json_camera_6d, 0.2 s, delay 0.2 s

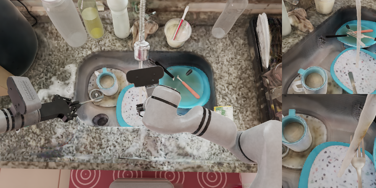R 27 42 733, -5 6 100, 98 -19 6, 12. L -210 36 672, 57 -13 81, 56 79 -26, 7. Camera 909, 0 -29 -96
{"right": {"position": [0.027, 0.042, 0.733], "rotation": [-0.193, -0.980, 0.045, 0.980, -0.190, 0.062], "gripper": 0.012}, "left": {"position": [-0.210, 0.036, 0.672], "rotation": [0.602, -0.601, -0.526, 0.556, 0.788, -0.265], "gripper": 0.007}}

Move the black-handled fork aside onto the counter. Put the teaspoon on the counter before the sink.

{"right": {"position": [0.090, 0.082, 0.701], "rotation": [-0.619, -0.785, -0.012, 0.770, -0.610, 0.188], "gripper": 0.000}, "left": {"position": [-0.220, 0.141, 0.668], "rotation": [0.450, -0.379, -0.808, 0.251, 0.923, -0.293], "gripper": 0.000}}
